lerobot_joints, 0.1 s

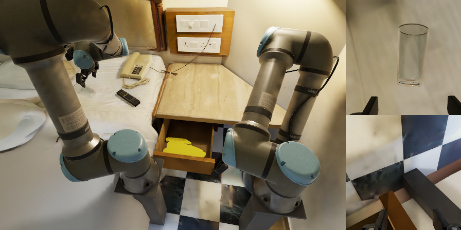R joints 72 -23 148 -179 -63 76, 178 -43 -140, -38 58 -72, -87 5 50, 60. L joints 111 -73 113 -140 -74 -53, 453 650 183, 7 34 -94, 97 -25 -2, 87. Camera -338 3 851, 65 17 -74, 16 -98 -8
{"right_j1.pos": 71.7, "right_j2.pos": -23.0, "right_j3.pos": 148.1, "right_j4.pos": -178.7, "right_j5.pos": -63.1, "right_j6.pos": 75.9, "right_grip.pos": 69, "left_j1.pos": 111.2, "left_j2.pos": -72.8, "left_j3.pos": 113.4, "left_j4.pos": -140.0, "left_j5.pos": -73.8, "left_j6.pos": -53.4, "left_grip.pos": 99}

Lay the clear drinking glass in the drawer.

{"right_j1.pos": 71.7, "right_j2.pos": -23.0, "right_j3.pos": 148.1, "right_j4.pos": -178.7, "right_j5.pos": -63.1, "right_j6.pos": 75.9, "right_grip.pos": 69, "left_j1.pos": 120.5, "left_j2.pos": -63.1, "left_j3.pos": 96.7, "left_j4.pos": -124.9, "left_j5.pos": -86.9, "left_j6.pos": -42.3, "left_grip.pos": 100}
